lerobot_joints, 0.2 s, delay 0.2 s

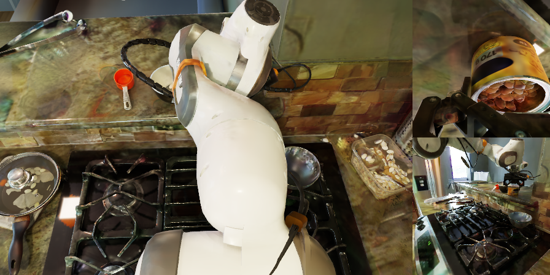R joints -10 37 5 -70 18 126 -51, 820 -27 209, 35 26 -90, -60 80 0, 89. Camera 150 -3 873, 61 -1 -79, -3 -100 -1
{"j1.pos": -9.7, "j2.pos": 36.9, "j3.pos": 5.1, "j4.pos": -69.8, "j5.pos": 17.8, "j6.pos": 126.0, "j7.pos": -51.3, "grip.pos": 100}

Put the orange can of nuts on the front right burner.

{"j1.pos": -9.3, "j2.pos": 38.2, "j3.pos": 4.9, "j4.pos": -68.1, "j5.pos": 17.4, "j6.pos": 126.0, "j7.pos": -49.8, "grip.pos": 52}
